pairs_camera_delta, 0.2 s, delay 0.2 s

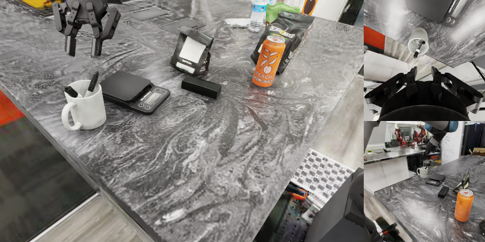R -204 -150 491, -11 99 3, 99 11 -5, 42. Camera 416, 6 -76 -65

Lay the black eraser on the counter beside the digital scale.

position x=+0 y=-3 z=-3 rotation rx=+0.3 ry=-0.2 rz=+0.3 grip=-1
